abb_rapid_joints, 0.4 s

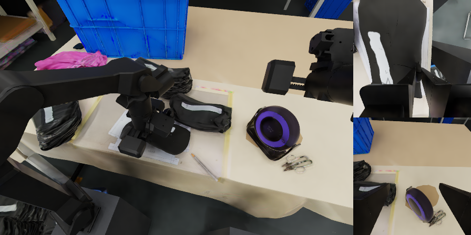R joints 0 70 72 -43 0 -1, 354 -231 276, 76 -1 -64, 0 -100 1, 86. L joints -24 92 64 -64 0 70, 240 125 73, -4 2 -100, -100 7 5, 7. Camera 11 -30 543, 57 14 -81, 23 -97 -1
T_ROB_R: MoveAbsJ [-0.1,69.6,72.4,-42.8,0.1,-0.8], vmax, fine, tool0;
T_ROB_R: g_MoveTo 85.8;
T_ROB_L: MoveAbsJ [-23.6,92.2,63.9,-64.4,-0.2,70.2], vmax, fine, tool0;
T_ROB_L: g_MoveTo 6.8;

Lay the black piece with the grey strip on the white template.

T_ROB_R: g_MoveTo 86.0;
T_ROB_L: MoveAbsJ [-23.8,92.3,62.8,-63.3,-0.1,69.5], vmax, fine, tool0;
T_ROB_L: g_MoveTo 0.0;
